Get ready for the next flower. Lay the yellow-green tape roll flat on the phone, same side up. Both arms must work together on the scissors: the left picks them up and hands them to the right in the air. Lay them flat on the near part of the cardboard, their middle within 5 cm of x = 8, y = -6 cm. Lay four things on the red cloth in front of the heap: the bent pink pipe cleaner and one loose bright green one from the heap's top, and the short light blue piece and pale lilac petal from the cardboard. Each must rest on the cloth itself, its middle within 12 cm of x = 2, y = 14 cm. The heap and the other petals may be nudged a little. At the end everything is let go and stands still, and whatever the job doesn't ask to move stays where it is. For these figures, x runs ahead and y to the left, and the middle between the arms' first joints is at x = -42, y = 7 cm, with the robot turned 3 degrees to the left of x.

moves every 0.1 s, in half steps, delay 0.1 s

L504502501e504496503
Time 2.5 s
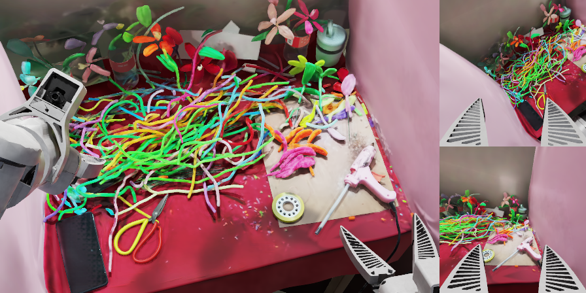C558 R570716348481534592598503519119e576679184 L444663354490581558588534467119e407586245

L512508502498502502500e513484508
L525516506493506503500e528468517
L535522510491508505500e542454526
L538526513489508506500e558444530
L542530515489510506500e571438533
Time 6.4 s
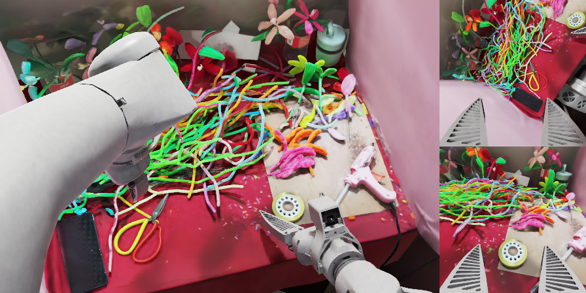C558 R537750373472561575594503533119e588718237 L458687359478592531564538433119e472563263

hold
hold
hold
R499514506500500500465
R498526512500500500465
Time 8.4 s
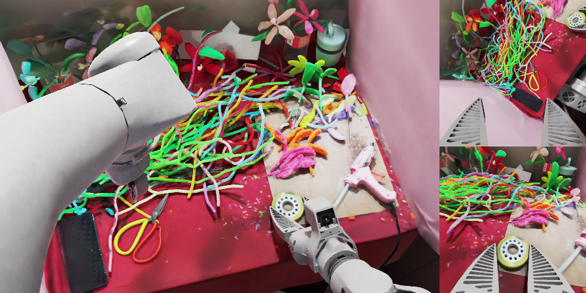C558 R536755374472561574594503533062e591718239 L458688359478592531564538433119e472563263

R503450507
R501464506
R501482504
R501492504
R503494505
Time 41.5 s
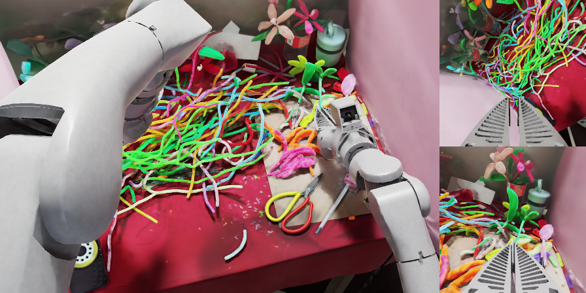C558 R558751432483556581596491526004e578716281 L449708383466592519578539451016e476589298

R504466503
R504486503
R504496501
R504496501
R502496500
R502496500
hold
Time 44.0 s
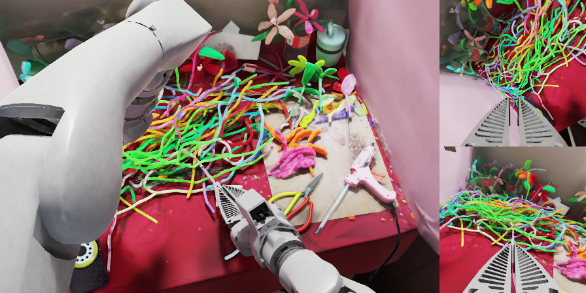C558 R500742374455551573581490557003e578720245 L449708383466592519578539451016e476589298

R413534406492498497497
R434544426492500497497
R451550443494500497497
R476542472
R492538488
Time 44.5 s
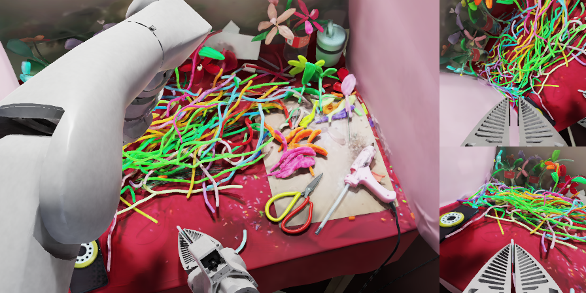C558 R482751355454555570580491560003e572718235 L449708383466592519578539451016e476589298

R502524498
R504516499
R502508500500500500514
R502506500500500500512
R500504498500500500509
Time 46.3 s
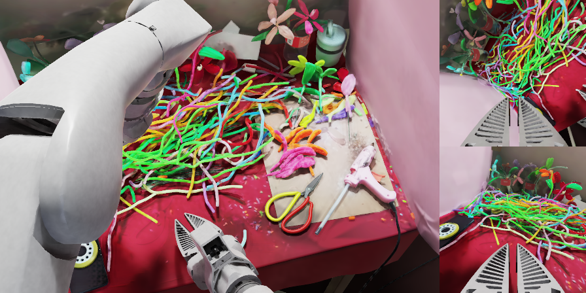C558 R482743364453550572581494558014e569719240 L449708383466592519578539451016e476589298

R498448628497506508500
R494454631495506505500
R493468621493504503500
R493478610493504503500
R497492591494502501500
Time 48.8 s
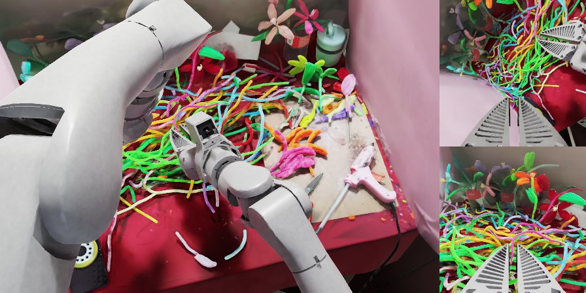C558 R478742412454554570585502553014e551712280 L449708383466592519578539451016e476589298

R498498502502500500486e510502504
hold
hold
hold
R488498498
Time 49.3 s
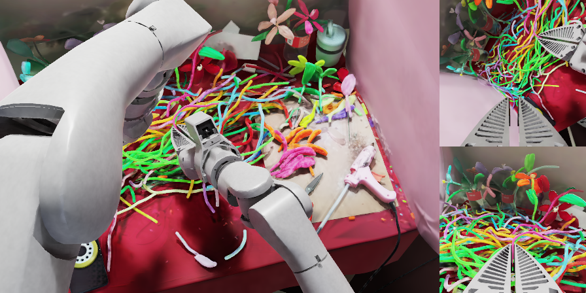C558 R477742413454554571585502553004e551712280 L449708383466592519578539451016e476589298

R474492496
R469480493
R471474491
R482466489
R488456486
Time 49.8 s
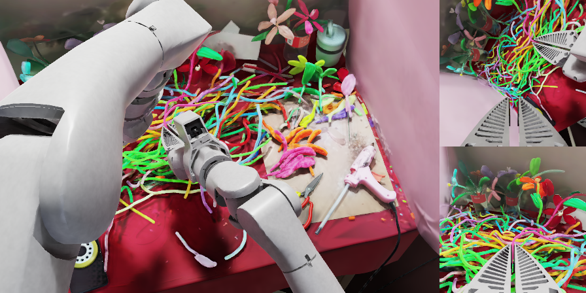C558 R472738411454554571585502553004e548710280 L449708383466592519578539451016e476589298

R495470491
R498488498e507500509
Re509502508
R502496502
hold
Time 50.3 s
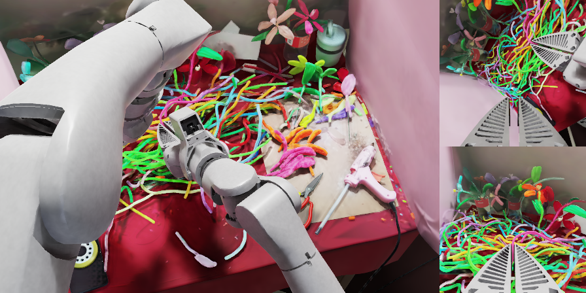C558 R471734410454554571585502553004e547710281 L449708383466592519578539451016e476589298

hold
hold
hold
hold
R498502475500496502497
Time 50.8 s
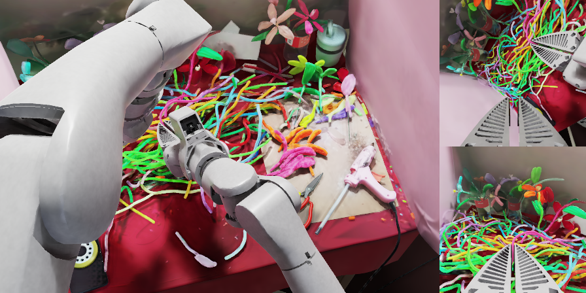C558 R471734410454554571585502553004e548710280 L449708383466592519578539451016e476589298

R498504455502492502497
R496514418502488502497
R496516392502486502497
R495522375501484504497
R498526372501484504497
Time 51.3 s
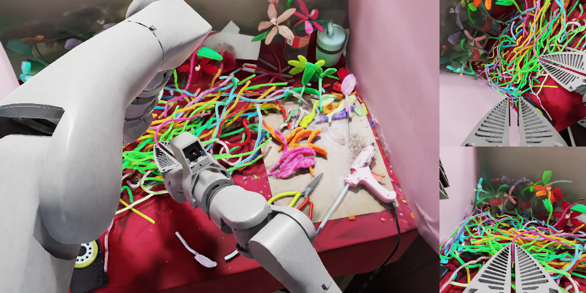C558 R470733393447550568580502560004e555715271 L449708383466592519578539451016e476589298

R496532371500484502497
R495536373498484500497
R497544378494484497497e561510441
R498552380491484494497e556506449
R502556395491486492497
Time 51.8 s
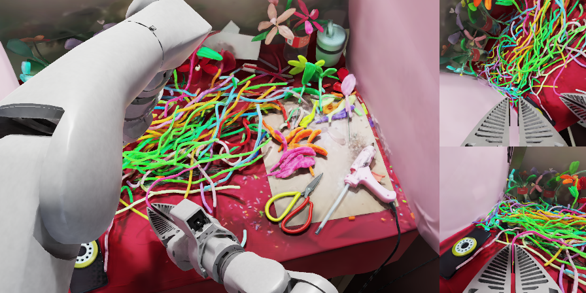C558 R467740362438551559570503571004e569720254 L449708383466592519578539451016e476589298

R501558403489488492497
R501552435486492487497
R502546466483496483497
R499532492490498488497
R496524499
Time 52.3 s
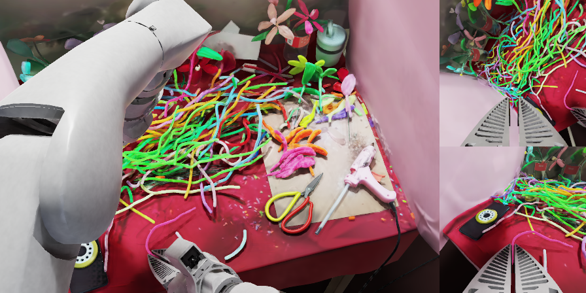C558 R467752346439563548565504576004e571720249 L449708383466592519578539451016e476589298

R498518500
R498512500
R498508498498500500514
R499504496498500500512
R499504496500500500509
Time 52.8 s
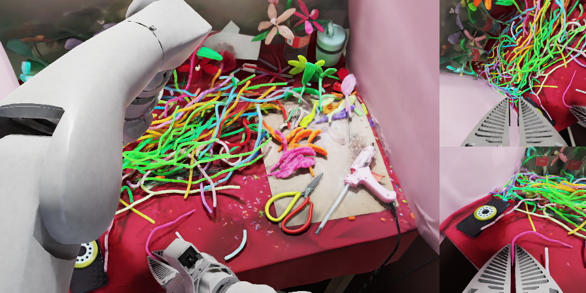C558 R467755346440564548565504576009e571720250 L449708383466592519578539451016e476589298

R498504498
hold
hold
hold
hold
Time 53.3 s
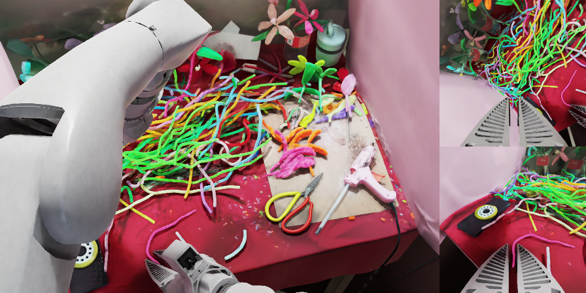C558 R467756346440564548565504576014e571720249 L449708383466592519578539451016e477589298

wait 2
R505482497 L519516509502498498500
R509464493500502502500 L537532519505496497500
R525456484507512507500 L561556535507492493500
R539458474514520513500 L580572544510488492500
R548460460518524515500 L591582548510488492500
R554462457519528518500 L595586549510488492500e526592539
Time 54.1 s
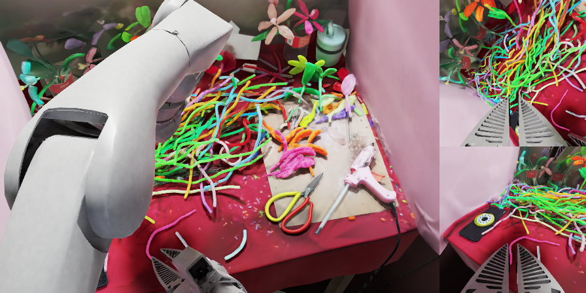C558 R473746343442556559572502569014e575719238 L462719391470593523583537459016e482599303

R544472459514522515500 L586588545510490492500e514594537
R532482465508516510500 L570592530506488491500
R519490483505508505500 L549580525505492495500
R505498493 L531570520503496496500
L515540509e496544511
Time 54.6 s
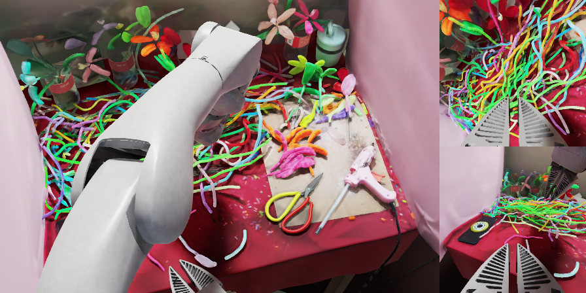C558 R481740336447545572581503558014e587712219 L479737401473592528589535469016e488619310

R502498502 L506518499e490516508
R502498502 L494506497
R502498502 L494504497
L496502497
hold
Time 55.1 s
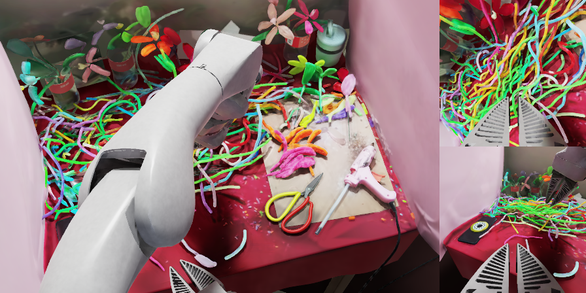C558 R481740336447545572581503558014e587712219 L481741402474593527589534470016e488624311

hold
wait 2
L495516505
L492534509500502500500
L491538505
L494534499
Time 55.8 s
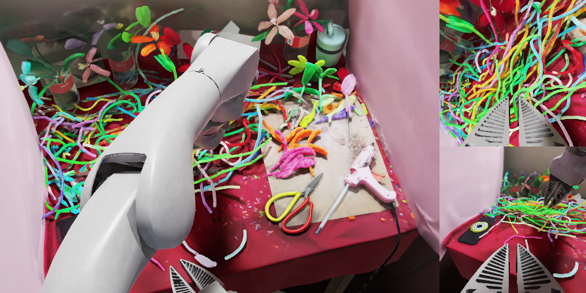C558 R481740336447545572581503558014e587712219 L479745403474593527589534469016e488627312

L494526501
L492524501
L494516499
L498508500e491508505
L496504499500500502484e493508505
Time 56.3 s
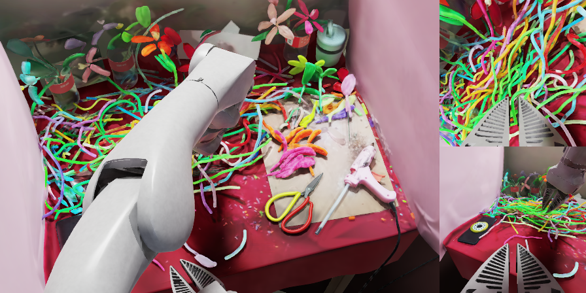C558 R481740336447545572581503558014e587712219 L479749404474592528589534469016e487630312

L493506495498500502484
L497504495
L499504494
L499504496
L500492498
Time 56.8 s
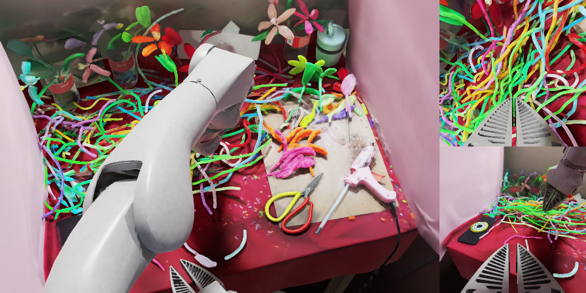C558 R481740336447545572581503558014e587712219 L478749404473592528588535469004e487631312

L500482498
L500470498
L500464500
L498474502
L500490500
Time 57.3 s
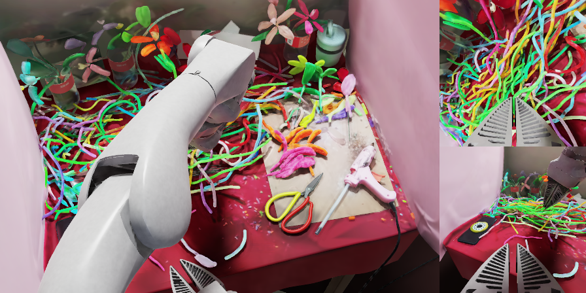C558 R481740336447545572581503558014e587712219 L478744403474592527588535469004e486628312

hold
hold
L502498502
L502498502
hold
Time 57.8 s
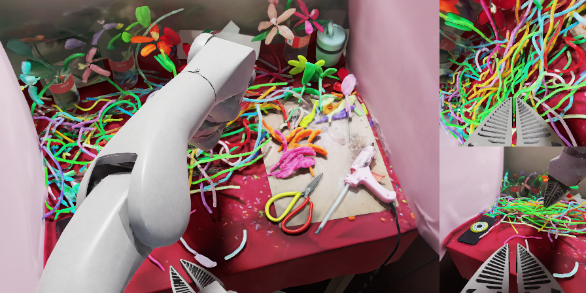C558 R481740336447545572581503558014e587712219 L478744403474593527588534469004e486626312

hold
hold
hold
L512502480500504500497
L523502461500508502497
L539498438500512502497
